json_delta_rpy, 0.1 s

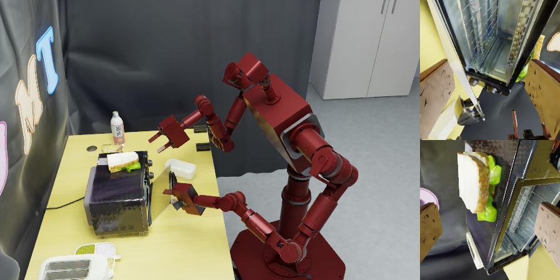R 626 -228 266, 88 4 -47, -47 -1 -88, 65. L 640 24 177, 57 -75 -32, 38 -11 92, 51. Base. Camera 947 1295 1346, -29 -77 -56, -93 36 0

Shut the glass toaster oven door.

{"left": {"position": {"x": 19.1, "y": -4.2, "z": 9.8}, "rotation": {"roll": -0.3, "pitch": -1.2, "yaw": 0.1}, "grip": 0.68}}
